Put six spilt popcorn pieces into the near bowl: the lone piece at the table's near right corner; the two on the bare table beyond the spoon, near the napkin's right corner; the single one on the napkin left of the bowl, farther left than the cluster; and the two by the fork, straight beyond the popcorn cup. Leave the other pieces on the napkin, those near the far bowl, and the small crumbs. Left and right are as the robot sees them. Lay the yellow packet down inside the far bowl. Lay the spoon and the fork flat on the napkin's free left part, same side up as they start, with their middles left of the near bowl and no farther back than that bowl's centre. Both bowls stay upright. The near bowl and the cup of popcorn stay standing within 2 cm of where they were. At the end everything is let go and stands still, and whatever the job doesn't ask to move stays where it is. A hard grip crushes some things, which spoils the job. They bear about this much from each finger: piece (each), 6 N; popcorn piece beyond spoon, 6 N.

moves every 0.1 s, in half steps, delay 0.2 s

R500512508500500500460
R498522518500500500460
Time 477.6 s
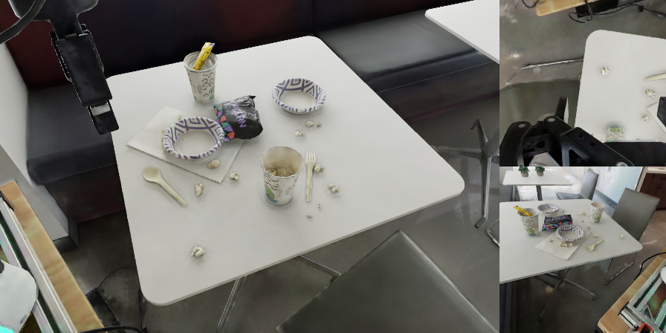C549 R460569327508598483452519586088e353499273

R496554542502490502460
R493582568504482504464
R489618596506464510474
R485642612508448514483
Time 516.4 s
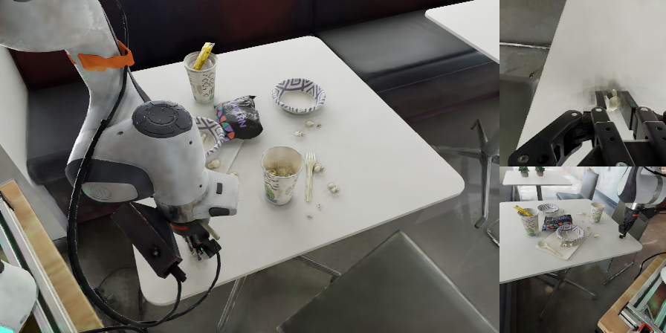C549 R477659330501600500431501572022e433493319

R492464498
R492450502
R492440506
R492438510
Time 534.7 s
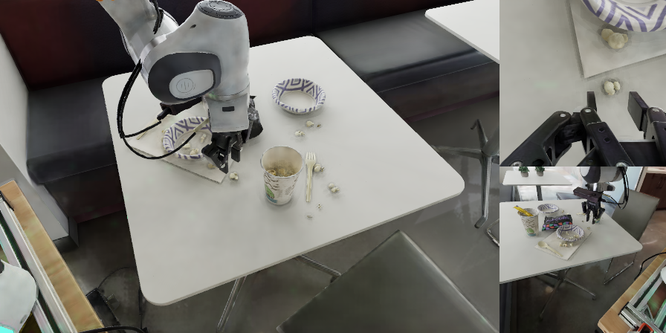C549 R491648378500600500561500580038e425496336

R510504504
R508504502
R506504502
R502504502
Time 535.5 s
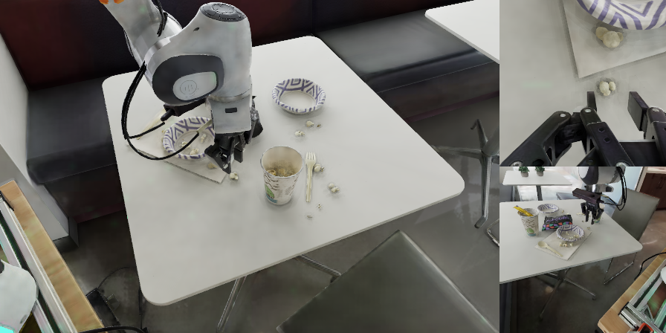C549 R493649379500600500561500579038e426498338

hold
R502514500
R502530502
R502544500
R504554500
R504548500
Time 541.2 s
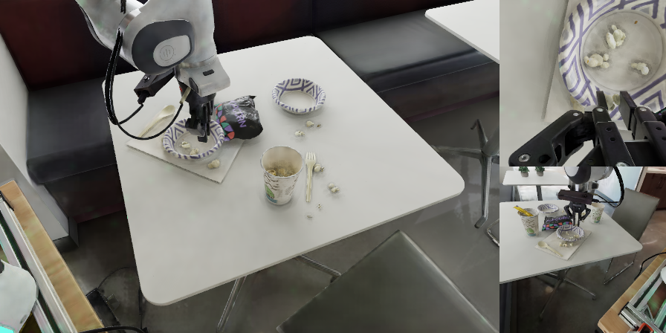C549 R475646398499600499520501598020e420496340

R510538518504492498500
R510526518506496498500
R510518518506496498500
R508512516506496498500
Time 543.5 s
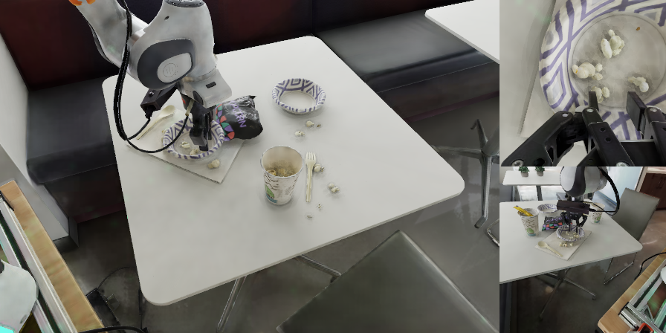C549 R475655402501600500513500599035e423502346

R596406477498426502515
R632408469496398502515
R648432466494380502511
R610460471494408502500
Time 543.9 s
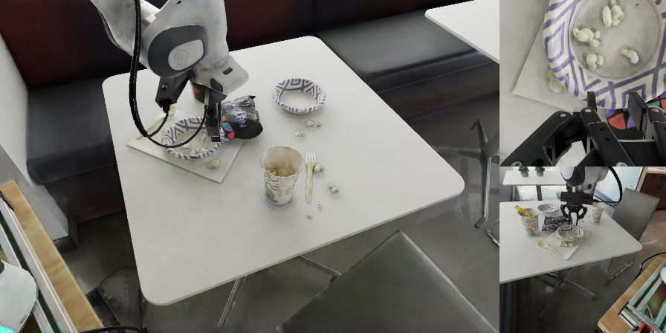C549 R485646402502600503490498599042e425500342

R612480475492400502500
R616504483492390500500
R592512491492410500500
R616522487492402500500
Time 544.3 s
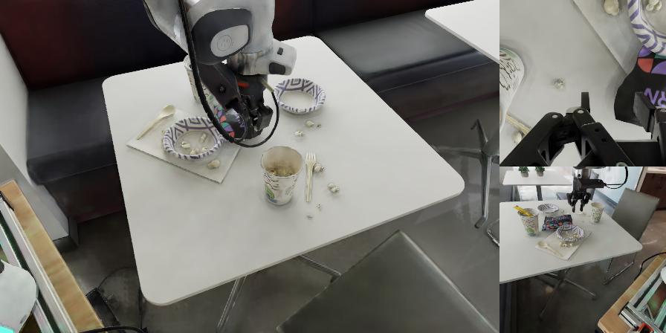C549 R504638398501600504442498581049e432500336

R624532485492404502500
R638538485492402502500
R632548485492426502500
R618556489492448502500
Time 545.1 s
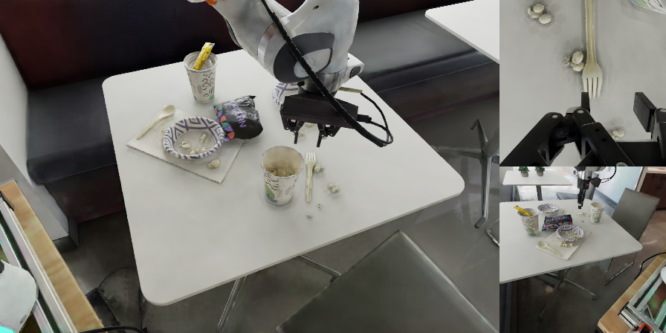C549 R537646394500600503402500519049e452517336

R506504498492496500500
R502498494492496500500
R500498492492496502500
R500500492492498502500
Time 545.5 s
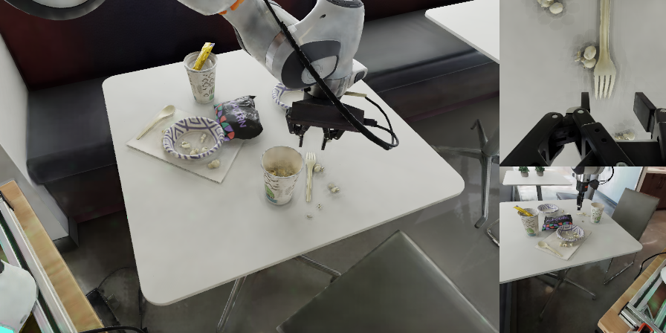C549 R539649395500600504401500517049e455521337

R500500494494498502500
R500502496
hold
hold
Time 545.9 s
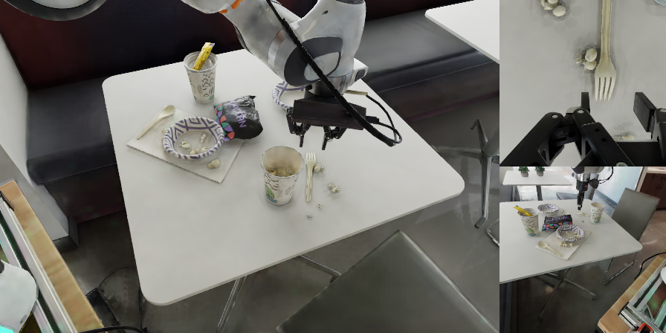C549 R540649394500600501401499515049e455521337

hold
hold
hold
hold
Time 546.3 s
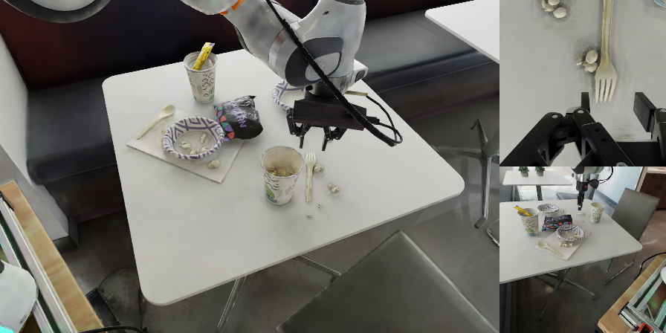C549 R540649394499600500401499515049e455522337

R502514502
R504530502500502500500
R504544502
R506554504
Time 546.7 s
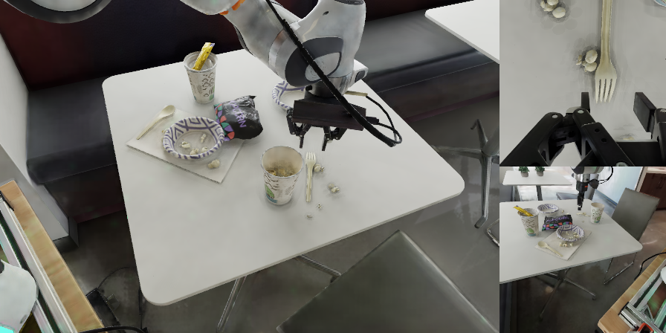C549 R539650394499600500401499516049e456522337

R508548504
R510538506
R512524508502500494500
R514516508502500494500
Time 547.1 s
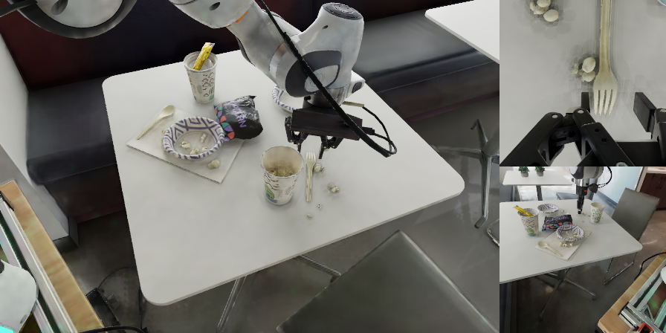C549 R539656394497600499401497516049e457526338

R512508508504500494500
R512506508504500494500
R510504508504500494500
R510504506504500494500
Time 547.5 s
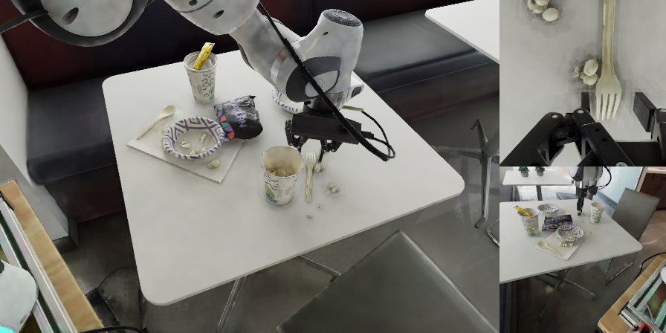C549 R539659394497600499401497517049e458528339

R510504506504500494460
R510504506504500494460
R506504504502500496460
R502504502500500496465
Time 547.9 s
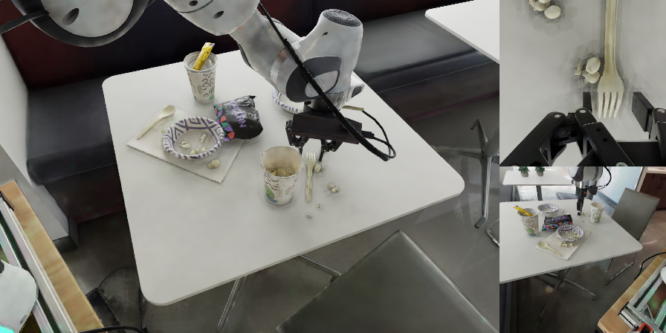C549 R540659394498600499401498517041e458528339

R500502500500500498474
R498500498500500498481
R496502496500500500481
R496502496498500500481
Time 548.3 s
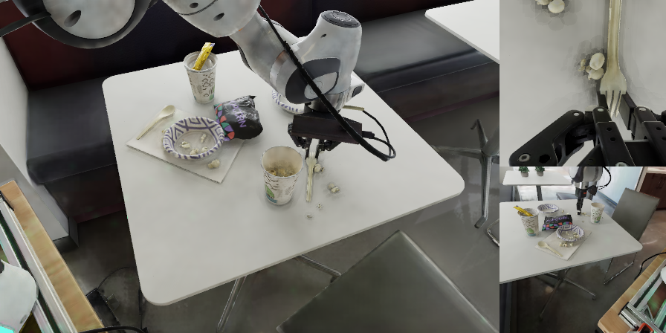C549 R541659395500600501401500517019e458528339

R496500496
R496500496
R496500496
R496500496
R492490494
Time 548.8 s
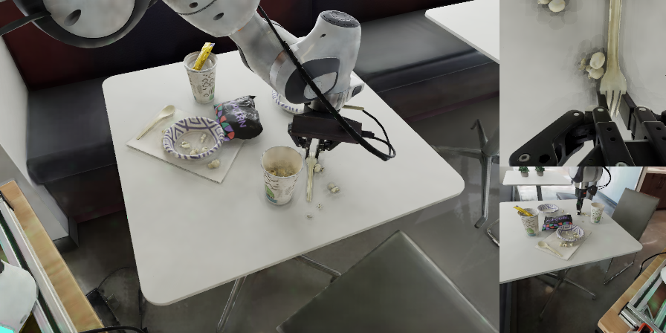C549 R541659395500600500401500516019e458528339

R490480492
R490464492
R492450494
R496440496
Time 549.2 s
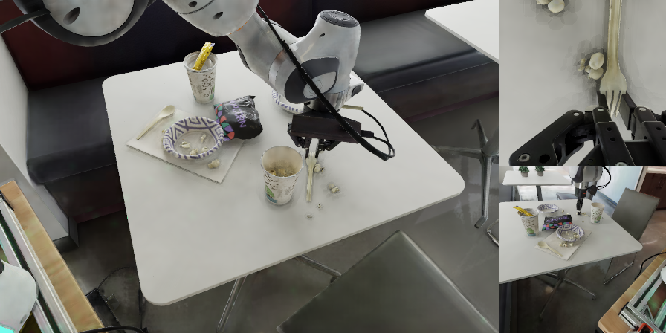C549 R540659395500600500401500517019e458528339

R498436498
R496446496
R492456494
R490468492
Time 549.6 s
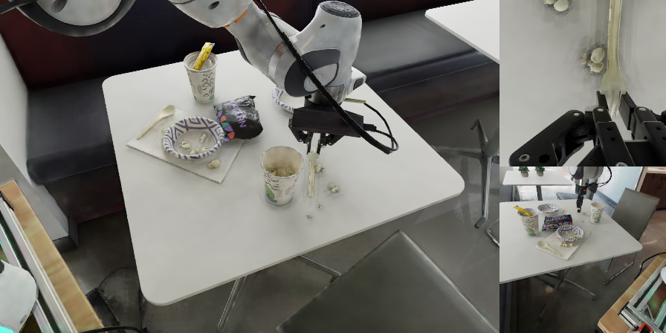C549 R541654395502600501401501516019e457525339

R490474492
R490476492
R490478492
R490478492
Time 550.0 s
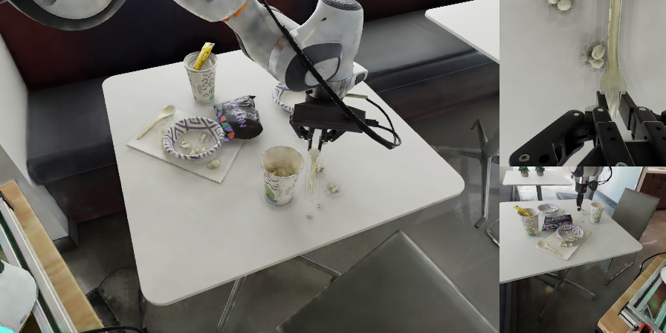C549 R541652396502600501401502516019e456524338

R490478492
R492478494
R494484496
R496492498
hold
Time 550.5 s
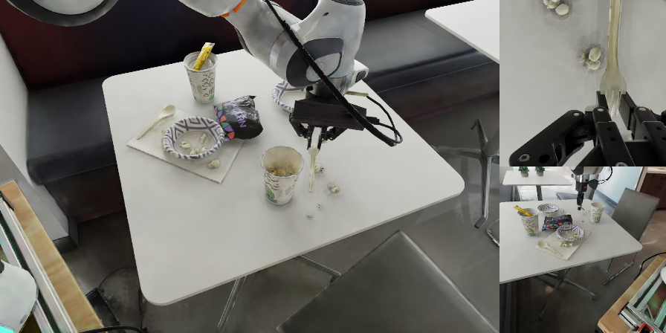C549 R541650395500600500401500517019e456523338

R498504500
R500506500
R502504502
R504502502
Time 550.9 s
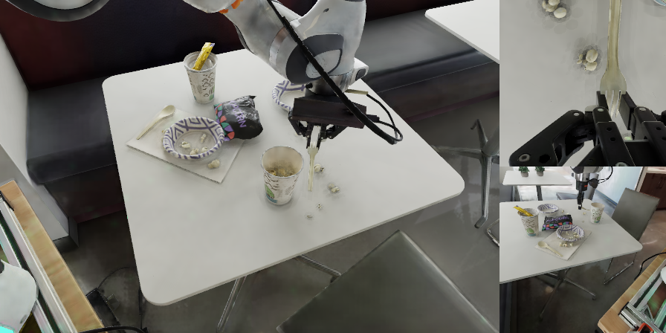C549 R540649394500600499401500517019e455522338

R504502504
R504502504
R504502504
R504502504
R504502504
R506496516
R506492528
R497480566
R487470600
R447470631
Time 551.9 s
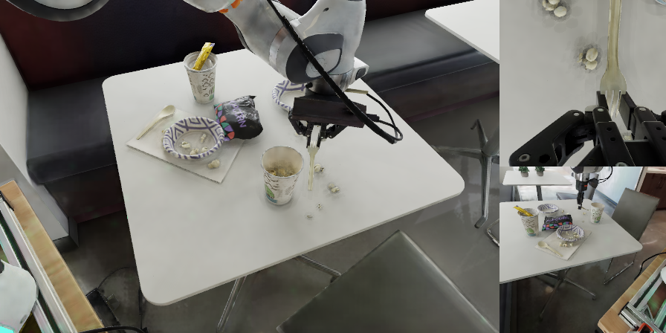C549 R540648395500600500401500517019e455522338

R412474647
R375488633500510502490
R349496610498520502490
R329498576498534502490
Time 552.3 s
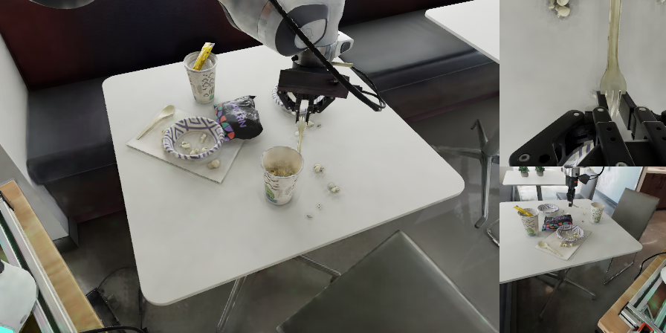C549 R532643413501600501401500517019e451522344

R317494550498542500490
R312488528500550498490
R308482512500554498490
R306476498500556498490
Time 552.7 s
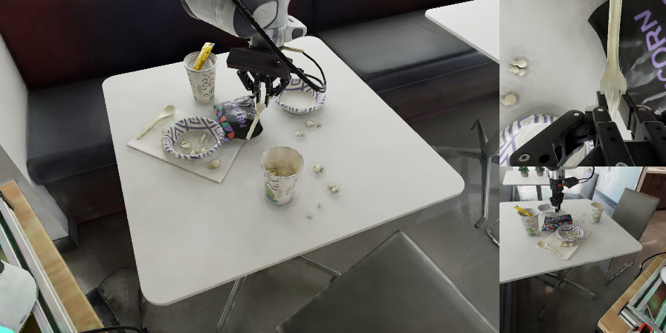C549 R507644429499600500405499532019e441518350

R304472490500556498490
R318474484502550498490
R332476480502544498490
R370502477502536498490
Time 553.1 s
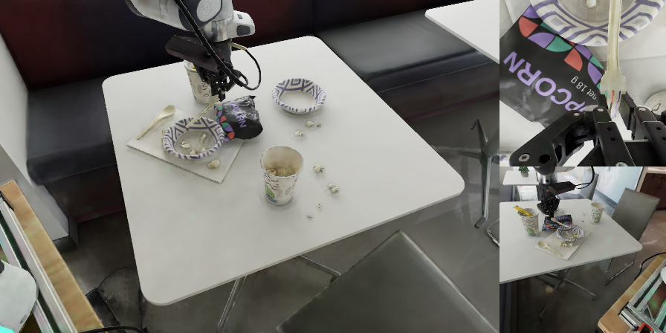C549 R478643433499600499417500556019e428509351

R400528477502528498490
R442554481504518498490
R472572486504512498490
R492570492502506498490
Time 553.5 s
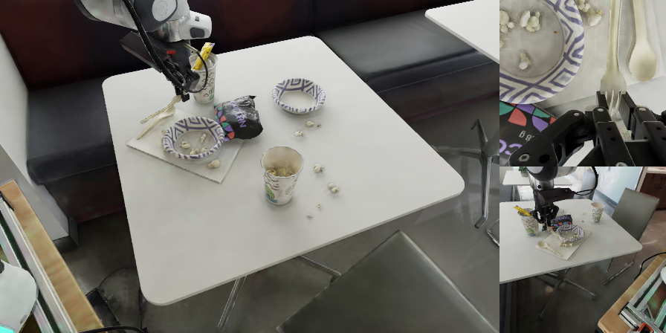C549 R457644432499600499428500569019e419503350

R502566500
R504552506
R504540512
R504528514
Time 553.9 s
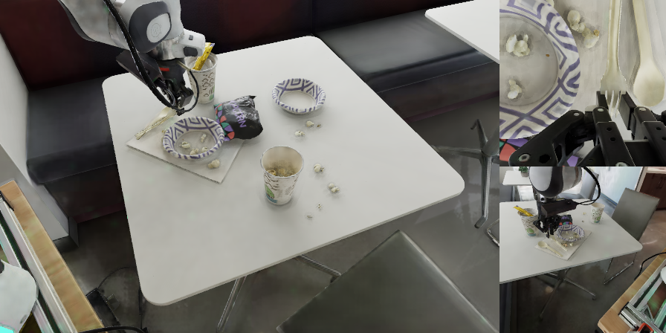C549 R454653429499600499430500572019e419506353

R504522516
R504516518
R504514518
R504514518
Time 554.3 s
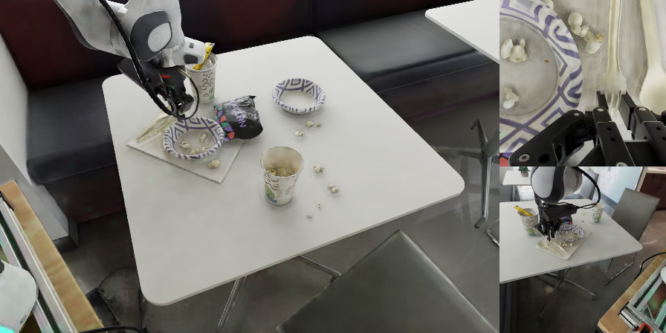C549 R454656428499600499430500572019e420508354

R504514518
R504512518504502498514
R504512518504502498508
R504510518504502498508
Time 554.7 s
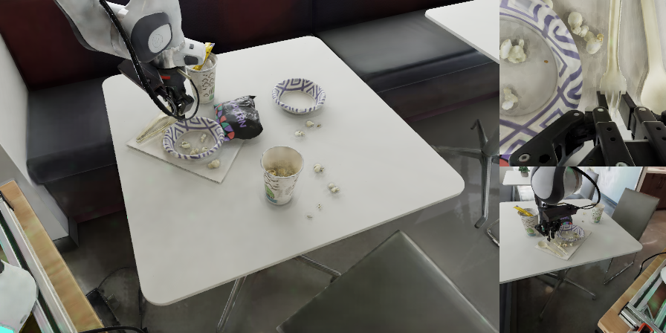C549 R454657428499600499430500572019e420508355

R504510516
R504508514
R502506510
R502504506
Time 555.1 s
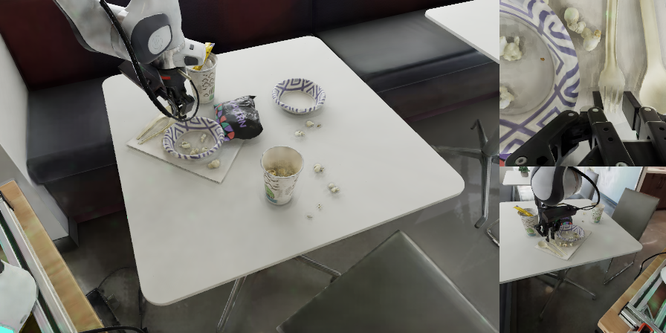C549 R454658429500600500431500572027e420509355

hold
hold
hold
hold
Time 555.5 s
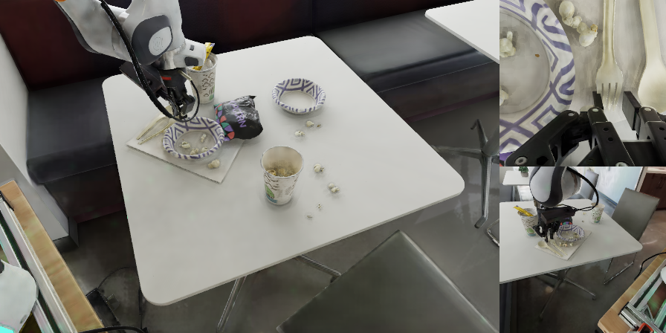C549 R455659431500600501431500572027e420510356

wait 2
R500486498
R500472498
R502436504500492500500
R504400508500486500500
R512356522502468498510
R518326530502454498510
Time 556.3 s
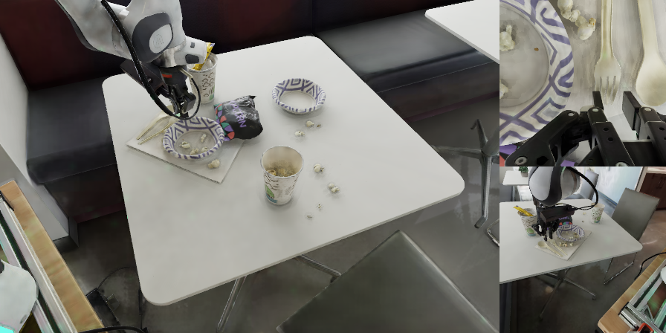C549 R455656432501600502431499572027e419508355

R528318544502446496507
R535324552500442496500
R541362558498448496500
R547396565496454496500
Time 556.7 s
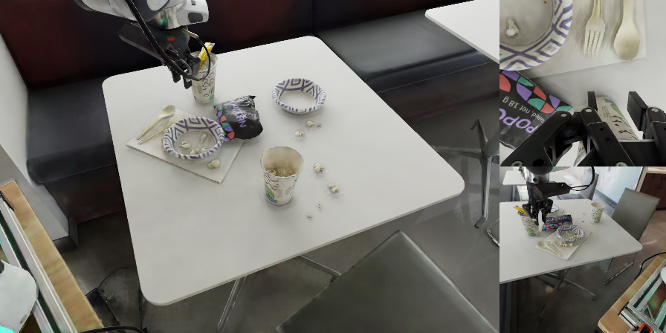C549 R459634441502600507418498558037e417502349

R545456558496468498500
R541504554494478498500
R532536538494486500500
R524548524492488500500
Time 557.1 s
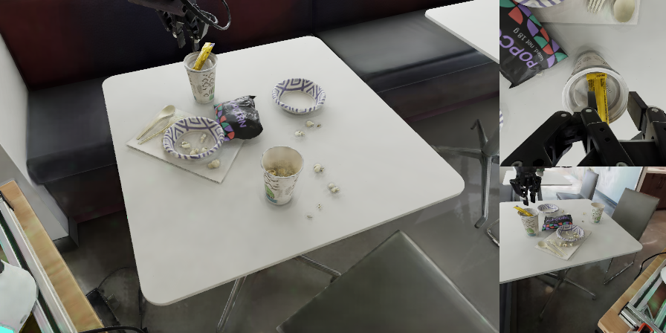C549 R464617451503599510409499542037e418500347

R516536512492490500500
R514518504494492500500
R510502500496494500500
R510496496496494500500
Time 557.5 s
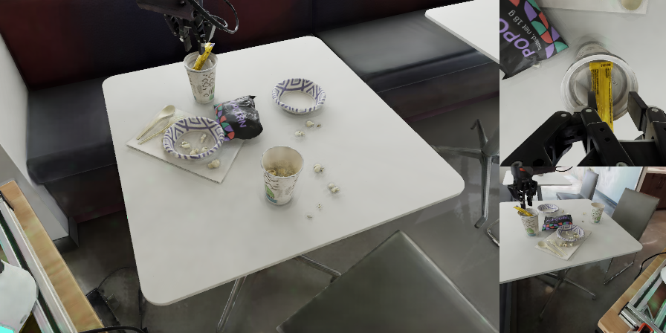C549 R466623455503600508408499539037e420505352

R508494494496494500500
R506496492496494500500
R506498492496494500500
R504500494
